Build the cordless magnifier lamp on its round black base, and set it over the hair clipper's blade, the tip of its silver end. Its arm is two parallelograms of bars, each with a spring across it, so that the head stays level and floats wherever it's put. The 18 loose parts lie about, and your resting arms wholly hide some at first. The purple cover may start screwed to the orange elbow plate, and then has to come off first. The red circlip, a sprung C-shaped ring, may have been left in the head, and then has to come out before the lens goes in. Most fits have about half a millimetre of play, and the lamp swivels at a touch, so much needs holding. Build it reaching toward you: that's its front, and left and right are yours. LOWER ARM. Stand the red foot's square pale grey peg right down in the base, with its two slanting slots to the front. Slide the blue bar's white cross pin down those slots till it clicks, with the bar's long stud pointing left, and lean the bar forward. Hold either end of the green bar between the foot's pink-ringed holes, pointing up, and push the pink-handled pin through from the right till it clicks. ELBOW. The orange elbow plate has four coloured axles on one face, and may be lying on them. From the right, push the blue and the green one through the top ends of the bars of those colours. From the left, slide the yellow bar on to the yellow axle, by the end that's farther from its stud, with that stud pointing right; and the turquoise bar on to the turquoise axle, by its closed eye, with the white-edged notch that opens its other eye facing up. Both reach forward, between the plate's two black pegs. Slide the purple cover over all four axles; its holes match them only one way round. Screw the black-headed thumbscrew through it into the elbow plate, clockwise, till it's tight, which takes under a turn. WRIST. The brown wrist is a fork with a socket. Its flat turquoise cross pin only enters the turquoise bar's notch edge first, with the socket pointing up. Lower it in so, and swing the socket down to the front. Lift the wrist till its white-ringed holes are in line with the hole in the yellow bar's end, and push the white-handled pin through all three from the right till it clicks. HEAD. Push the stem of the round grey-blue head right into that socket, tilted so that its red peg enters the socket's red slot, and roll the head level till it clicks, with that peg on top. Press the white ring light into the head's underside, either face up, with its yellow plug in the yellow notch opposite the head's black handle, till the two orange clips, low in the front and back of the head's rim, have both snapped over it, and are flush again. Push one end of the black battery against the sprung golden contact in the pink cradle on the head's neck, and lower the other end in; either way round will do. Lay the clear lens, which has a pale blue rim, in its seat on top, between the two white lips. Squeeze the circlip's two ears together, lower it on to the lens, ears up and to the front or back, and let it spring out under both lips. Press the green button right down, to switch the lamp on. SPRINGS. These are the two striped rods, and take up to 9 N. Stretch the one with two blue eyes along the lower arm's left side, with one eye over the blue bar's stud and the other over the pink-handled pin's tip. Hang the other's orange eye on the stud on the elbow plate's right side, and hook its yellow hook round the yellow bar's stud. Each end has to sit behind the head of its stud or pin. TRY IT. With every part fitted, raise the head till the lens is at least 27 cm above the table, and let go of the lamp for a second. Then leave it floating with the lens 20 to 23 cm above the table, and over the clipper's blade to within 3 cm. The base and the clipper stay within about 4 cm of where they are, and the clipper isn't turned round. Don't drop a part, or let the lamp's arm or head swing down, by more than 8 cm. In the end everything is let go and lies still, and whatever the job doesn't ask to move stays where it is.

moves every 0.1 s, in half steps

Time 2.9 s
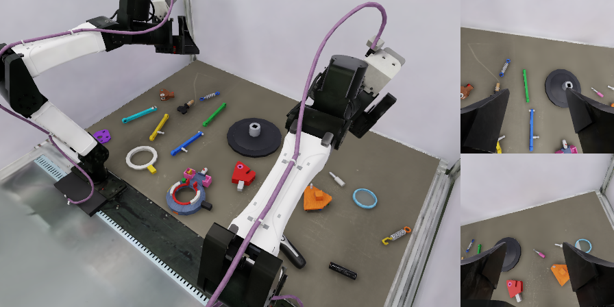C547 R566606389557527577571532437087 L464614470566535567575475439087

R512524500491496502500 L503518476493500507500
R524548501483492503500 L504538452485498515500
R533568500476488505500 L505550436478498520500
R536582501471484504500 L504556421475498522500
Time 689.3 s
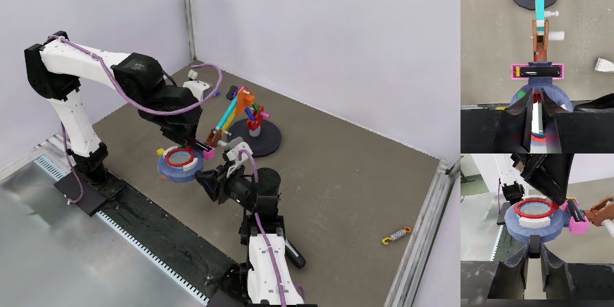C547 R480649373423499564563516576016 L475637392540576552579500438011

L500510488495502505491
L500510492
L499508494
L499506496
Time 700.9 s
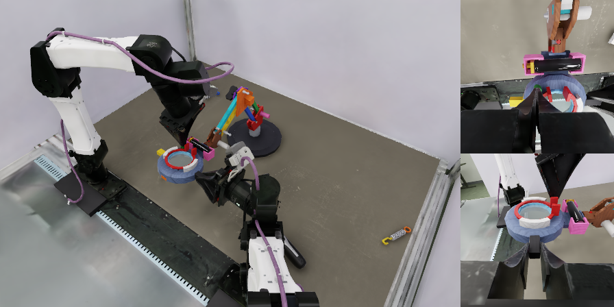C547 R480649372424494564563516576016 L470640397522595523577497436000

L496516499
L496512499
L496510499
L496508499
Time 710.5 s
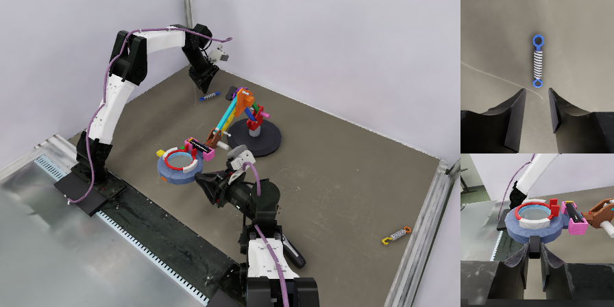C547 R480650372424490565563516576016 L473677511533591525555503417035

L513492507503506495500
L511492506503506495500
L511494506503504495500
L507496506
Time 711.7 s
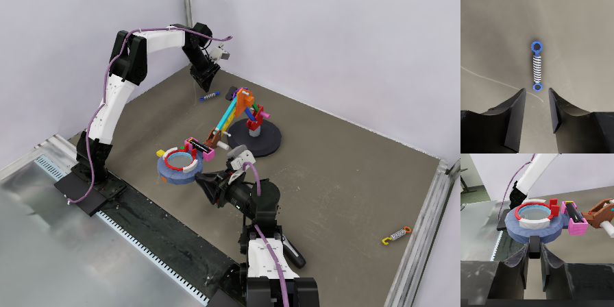C547 R480650372424490565563516576016 L475676512537589526553502415035

L510542500
L509552498497504504500
L503546495495502503500
L499542494495502503500
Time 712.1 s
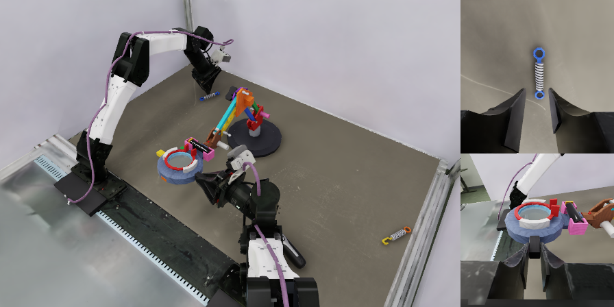C547 R480650372424490565563516576016 L476680514538589526553503415035

L500538492
L498538491
L498538489495502505500
L497542487495502505500
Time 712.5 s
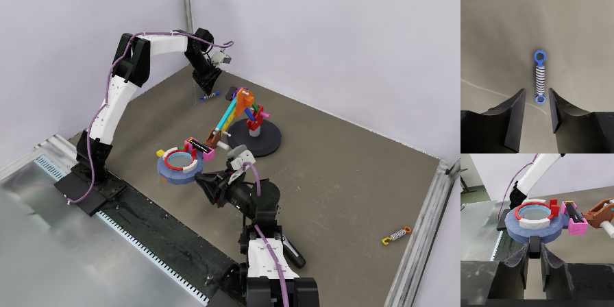C547 R480650372424490565563516576016 L476682514538589527553503415035

L497542487495502505500
L498538489495502503500
L498532489
L497528487495500503500
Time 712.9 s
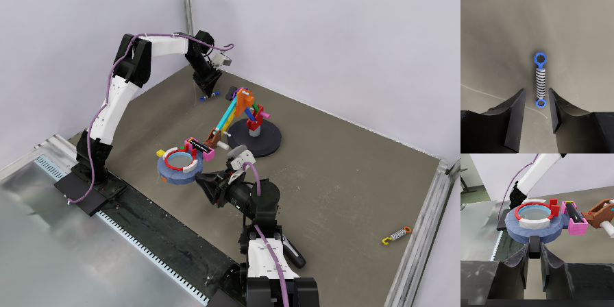C547 R480650372424490565563516576016 L476685515538589527552503415035

L497524487495500503500
L495524485495500505500
L497520487495500503500
L497518487495500503500
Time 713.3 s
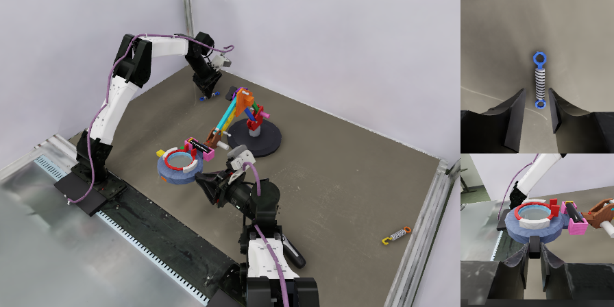C547 R480650372424490565563516576016 L476686514537589526552503415035

L498514489
L501506494
L503502496
L503502496
L503502496
L503502496
hold
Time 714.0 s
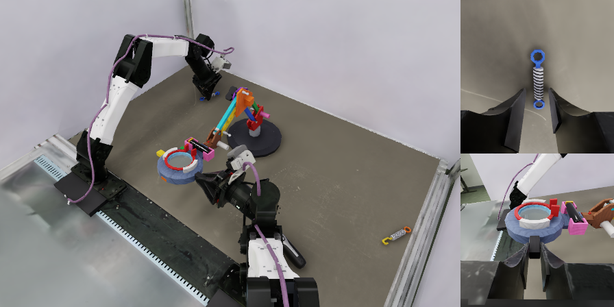C547 R480650372424490565563516576016 L476687513537590525552502415035

hold
hold
hold
hold
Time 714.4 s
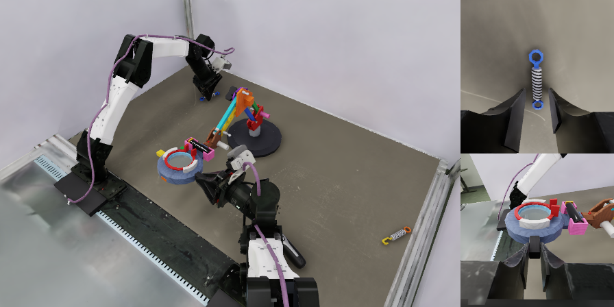C547 R480650372424490565563516576016 L476688513537590525552502415035

L500500502500500500465
L500500502500500500465
L503470496498498498477
L504440493495494495489
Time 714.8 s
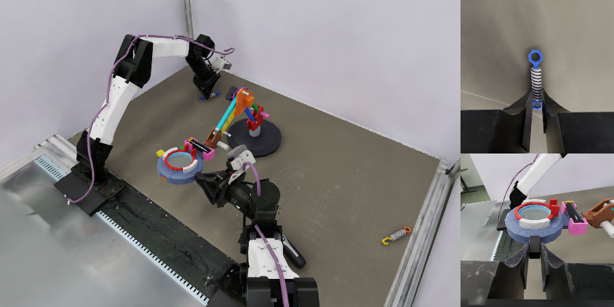C547 R480650372424490565563516576016 L476687513537590524552502415012

L506422489493492494489
L515414478487484485489
L521422466480476480490
R499490514500502500490 L523438448470470476490
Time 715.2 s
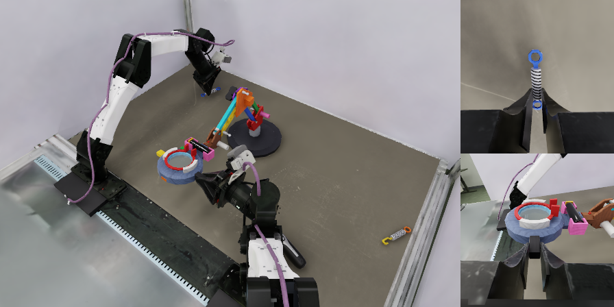C547 R480650372424490565563516576016 L478682512539589522558495419012

R501480527498506500490 L526434442467466473490
R504470542500508500490 L530426443465466470490
R509464555500512502490 L532418441466464469490
R514462564504516503490 L534412444466464469490
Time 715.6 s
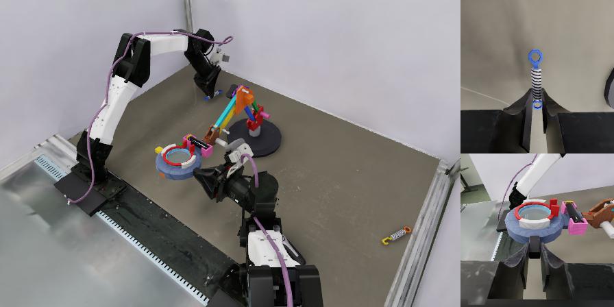C547 R479648376424492564563517576016 L480680506544589514569476432012

R517462567505518503490 L534412442466464469490
R523464568505520503490 L537410446466466469490
R527466569504520503490 L537412446465466470490
R522472551504516503490 L541414451465466470490
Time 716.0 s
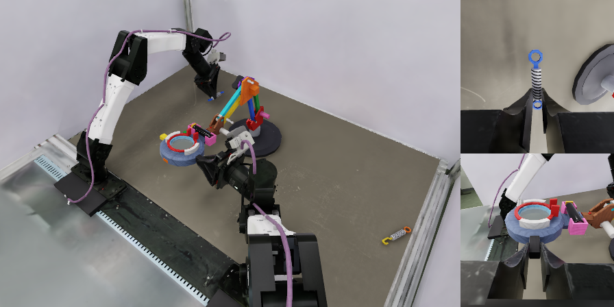C547 R481645384428491568567517573016 L483677499551586506577458451012

R520478535504514501490 L539414451463466472490
R514484519504510503490 L541414451463468472490
R510488512502506502490 L541412451463468472490
R509488508 L539412451462470474490
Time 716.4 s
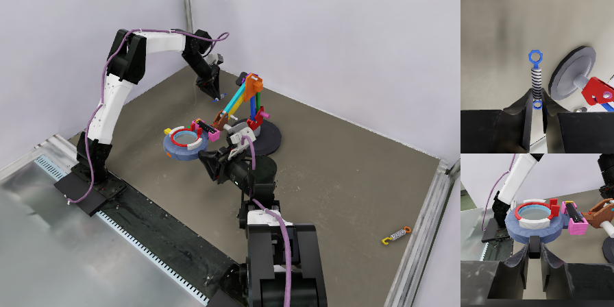C547 R482645386430491571569516570016 L487674493556583498579445474012

R509488508 L539410451460470474490
R507488507 L540408453460470476490
R505488507 L539410451460470476490
R503490507 L539410451460472478490
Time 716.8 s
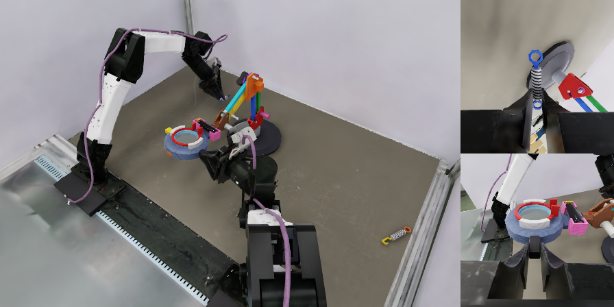C547 R482644387431491571570517570016 L490671487562578490578438499012

R503490505 L537410450457474479490
R503494505 L538408453457474479490
R502494502 L536410452455474481490
R502496502 L533412449455476483490
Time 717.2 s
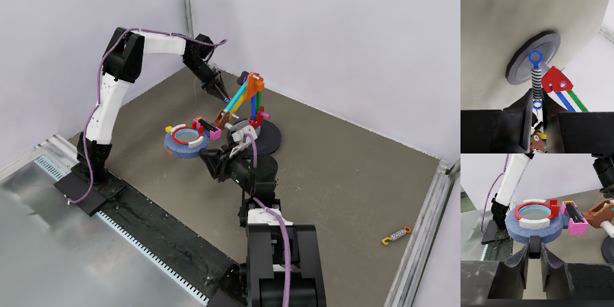C547 R483644387431491572570518570016 L495667480567572481574438526012

R502496502 L535410450455478483490
L534410452454478485490
L533410449452478486490
L531410449452480486490
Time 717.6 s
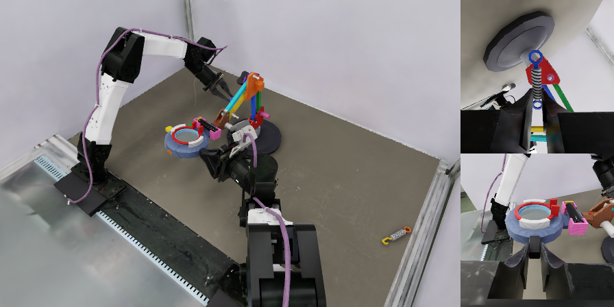C547 R483644387431491572570518570016 L498665475570566474570444545012

L530410451451482488490
L524416464466486487490
L522422470476490489490
L520428471484494489490
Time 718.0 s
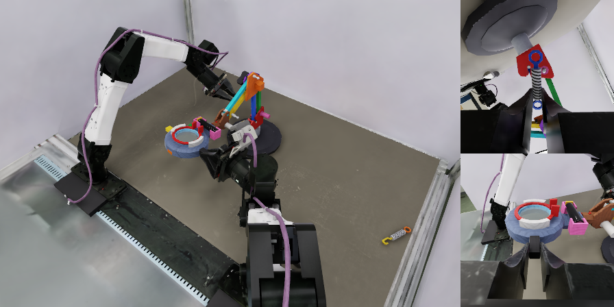C547 R483644387431491572570518569016 L502662470572561468565454560012

L520432473488496489490
L518434473490498488490
L515436475492498488490
L513438478494498489490
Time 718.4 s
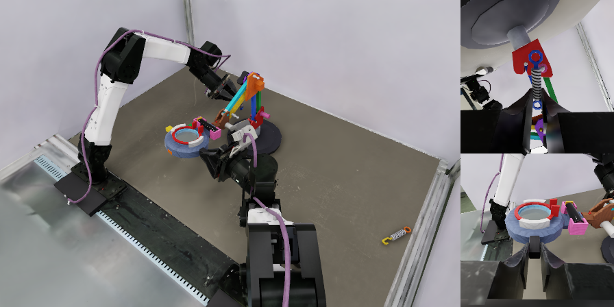C547 R483644387431491572570518569016 L504662467573559466564457564012

L513436478494498489490
L513436478494500489490
L508438481496500489490
L503440486498502487490
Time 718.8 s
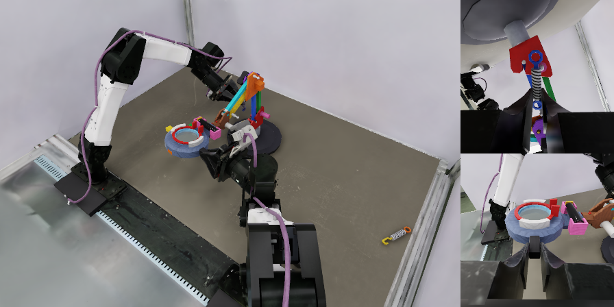C547 R483644387431491572570518569016 L506661465574558465563460566012

L500442490500502488490
L498442491502502488490
L498442491502502488490
L496444491502502488490
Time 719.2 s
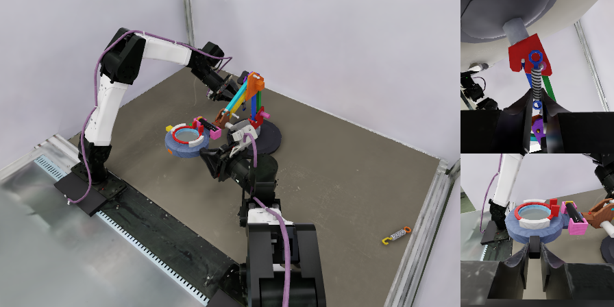C547 R483644387431490572570517569016 L506658464575557465562459566012

L497448493502502490490
L499462496502502492490
L500486498
L500504502
